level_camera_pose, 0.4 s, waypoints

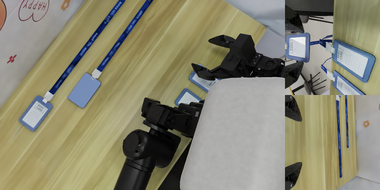R 180 928 283, -64 63 45, 59 3 81, 92. L 228 939 60, 72 69 -1, 26 -26 93, 68. Camera 1020, 0 99 15, 100 0 0
R545732321436563545559503581092 L557735265572569499526474593068

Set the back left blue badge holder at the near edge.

L532748266552583482549487586057
